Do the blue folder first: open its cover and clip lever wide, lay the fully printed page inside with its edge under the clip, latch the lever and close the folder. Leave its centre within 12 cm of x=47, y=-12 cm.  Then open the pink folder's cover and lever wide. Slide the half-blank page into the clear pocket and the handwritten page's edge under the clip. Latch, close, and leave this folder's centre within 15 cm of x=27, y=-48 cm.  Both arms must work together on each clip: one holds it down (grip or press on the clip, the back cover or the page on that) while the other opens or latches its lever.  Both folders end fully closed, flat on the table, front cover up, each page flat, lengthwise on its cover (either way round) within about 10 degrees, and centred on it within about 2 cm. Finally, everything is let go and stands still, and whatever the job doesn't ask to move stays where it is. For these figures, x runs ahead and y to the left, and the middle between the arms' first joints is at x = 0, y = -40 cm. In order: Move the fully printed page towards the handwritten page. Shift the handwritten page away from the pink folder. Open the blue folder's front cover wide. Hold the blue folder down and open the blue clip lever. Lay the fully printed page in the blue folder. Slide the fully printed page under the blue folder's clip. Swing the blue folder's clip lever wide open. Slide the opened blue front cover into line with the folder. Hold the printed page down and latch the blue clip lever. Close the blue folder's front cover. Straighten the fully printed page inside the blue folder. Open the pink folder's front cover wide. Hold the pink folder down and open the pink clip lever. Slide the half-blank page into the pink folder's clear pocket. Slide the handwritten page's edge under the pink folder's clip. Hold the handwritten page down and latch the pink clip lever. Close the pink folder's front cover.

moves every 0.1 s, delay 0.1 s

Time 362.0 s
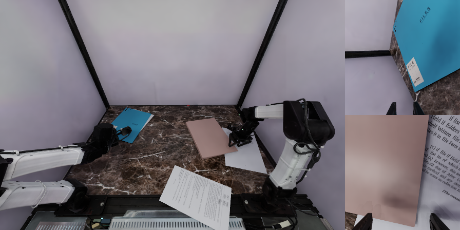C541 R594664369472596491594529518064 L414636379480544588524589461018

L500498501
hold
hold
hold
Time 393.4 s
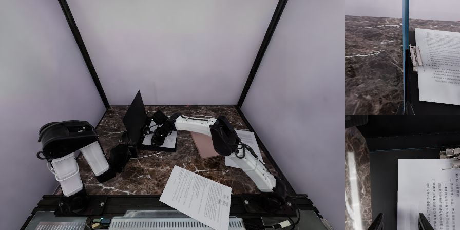C541 R469662376448585506518504598039 L441655374512531594599491491001

R503516497498499498500 L510501501499504498500
R503514497498500498500 L510501501499504498500
R501511498 L510501501499504498500
R500505499 L510501501499504498500
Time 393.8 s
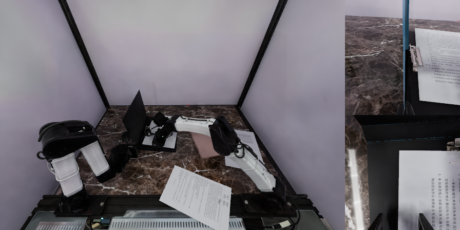C541 R471666375450586504517506598039 L441655374512531594599491491001

L510501501499504498500
R498498500 L510500501499504498500
R498498500 L510501501499504498500
R499498500 L510501501499504498500
R499498500 L510501501499504498500
R499498500 L510501501499504498500
L510501501499504498500
L510501501499504498500
L510501501499504498500
L510501501499504498500
L510501501499504498500
L510500501499504498500
L510501501499504498500
R499501501 L510501501499504498500
R499503501 L510501501499504498500
R499506501 L510501501499504498500
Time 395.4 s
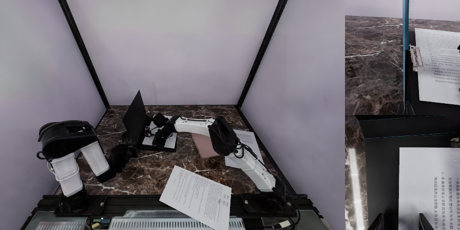C541 R471667375450586504517506598039 L441655374512531594599491491001

R500508500 L510501501499504498500
R501511500 L510501501499504498500
R502514499 L510501501499504498500
R503516498 L510501501499504498500
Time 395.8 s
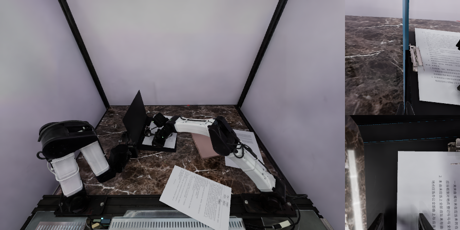C541 R470667376449586505517505598039 L441655374512531594599491491001

R503518498 L510501501499504498500
R504517497 L510501501499504498500
R500500500500500500500 L510501501499504498500
R500500500 L510501501499504498500
